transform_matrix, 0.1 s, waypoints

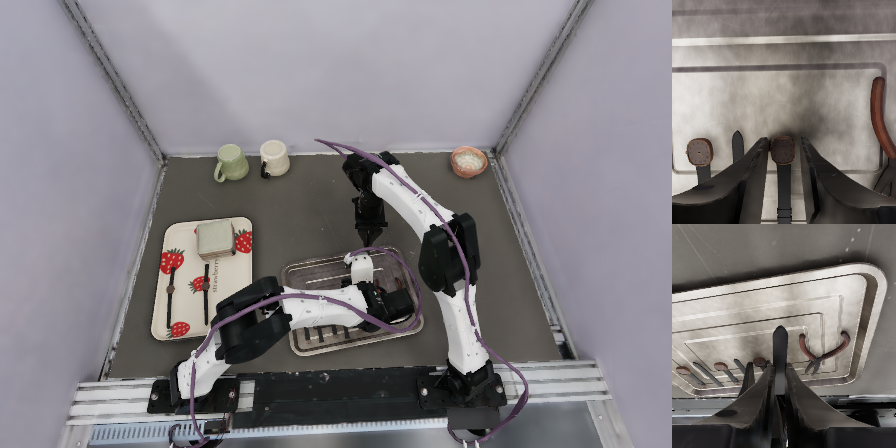R 355 -106 104, -1 -1 -100, -2 -100 1, 9. L 222 -70 26, 69 14 -71, 18 -98 -2, 26. Camera -105 -2 918, 53 -2 -85, -2 -100 1
right matrix: 1.000 -0.023 -0.012 0.355 -0.023 -1.000 -0.010 -0.106 -0.011 0.010 -1.000 0.104; gripper: 0.009
left matrix: 0.706 0.177 0.686 0.222 0.113 -0.984 0.137 -0.070 0.699 -0.019 -0.714 0.026; gripper: 0.026

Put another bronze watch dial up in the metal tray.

right matrix: 1.000 -0.027 -0.006 0.356 -0.027 -1.000 -0.006 -0.106 -0.006 0.006 -1.000 0.103; gripper: 0.000
left matrix: 0.705 0.177 0.687 0.224 0.115 -0.984 0.136 -0.056 0.700 -0.017 -0.714 0.077; gripper: 0.032
